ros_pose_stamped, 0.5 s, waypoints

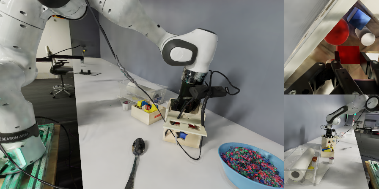R 614 -203 82, 0 17 -99, -100 5 1, 39. Camera 211 -623 360, 42 85 -32, 90 -42 5
pose: {position: {x: 0.6141, y: -0.2032, z: 0.0816}, orientation: {x: -0.685, y: 0.723, z: 0.060, w: 0.058}}
gripper: {position: 0.0387}

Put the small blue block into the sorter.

pose: {position: {x: 0.6173, y: -0.2042, z: 0.0816}, orientation: {x: -0.686, y: 0.722, z: 0.051, w: 0.076}}
gripper: {position: 0.0537}
